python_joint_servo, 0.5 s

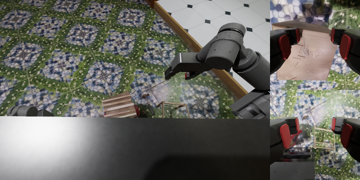R joints 146 -82 32 96 40 -109 -116, 560 -263 302, 28 0 -96, 0 -100 0, 106. L joints -76 -65 104 -74 -31 60 68, 266 555 -89, -10 -9 -99, -96 -26 12, 106. Torso joints 435. Base. Camera 137 -2 984, 43 0 -90, 1 -100 1
right.servo_j([2.557, -1.429, 0.566, 1.681, 0.696, -1.909, -2.030])
right.gripper.move(0.106)
left.servo_j([-1.331, -1.132, 1.824, -1.285, -0.541, 1.051, 1.193])
left.gripper.move(0.106)
torso.move(0.435)
base.move(0.000, 0.000, 0.000)

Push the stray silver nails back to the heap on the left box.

left.servo_j([-1.325, -1.124, 1.817, -1.279, -0.552, 1.044, 1.206])
left.gripper.move(0.105)
